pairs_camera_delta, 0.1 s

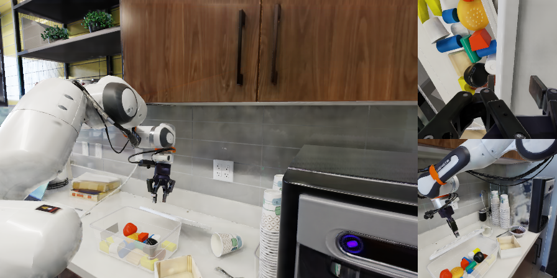R -220 273 950, -8 98 -19, 72 19 67, 44. Camera 562, 2 -99 -12

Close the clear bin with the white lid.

position x=-2 y=+25 z=-7 rotation rx=+0.1 ry=-0.1 rz=+0.2 grip=-1
